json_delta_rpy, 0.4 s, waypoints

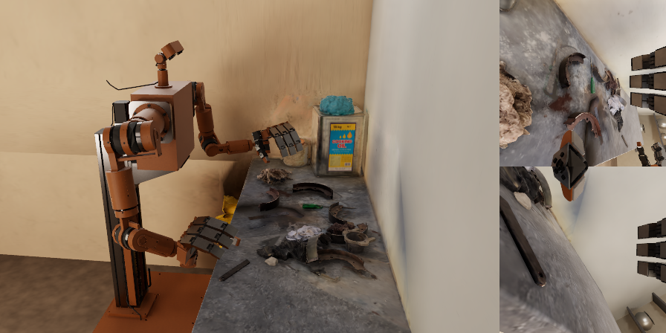R 322 -426 119, 92 -1 -39, 0 100 -2, 114, tips -129 -30 147, -226 -162 111, -204 -195 108, -175 -220 96. L 429 348 165, 19 -24 -95, 90 -34 26, 115, tips -132 40 142, -207 170 113, -182 201 110, -153 225 99. Camera 511 -1715 871, -9 93 -34, 99 10 0

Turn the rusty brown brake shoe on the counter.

{"right": {"position": {"x": 0.0, "y": 1.0, "z": -2.0}, "rotation": {"roll": 0.1, "pitch": 0.0, "yaw": 0.0}, "ring": {"ring_x": 0.2, "ring_y": 0.1, "ring_z": 0.1}}, "left": {"position": {"x": 4.1, "y": -33.6, "z": 0.0}, "rotation": {"roll": -9.6, "pitch": 17.8, "yaw": 8.8}, "grip": 0.94, "thumb": {"thumb_x": 0.4, "thumb_y": -0.1, "thumb_z": 0.1}, "index": {"index_x": 0.8, "index_y": -0.6, "index_z": 0.7}, "middle": {"middle_x": 0.4, "middle_y": -0.4, "middle_z": 0.4}}}
